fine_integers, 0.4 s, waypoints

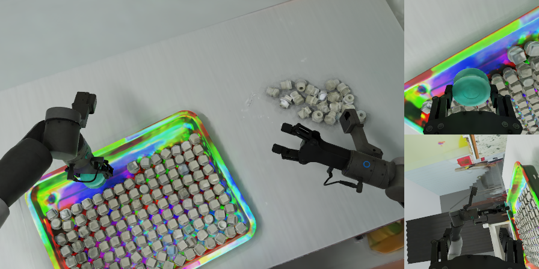R 434 -190 184, 48 87 4, -20 15 -97, 71. L 458 221 81, 1 -1 -100, -21 -98 0, 56. Camera 108 33 1162, 35 -6 -94, -17 -99 0
43424,-19030,18351,-14271,5724,-1988,7115,45844,22090,8086,31197,-3339,173,5607

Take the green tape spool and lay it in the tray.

43215,-19213,18264,-14306,5736,-1973,7240,45720,22030,7576,31181,-3327,131,1526
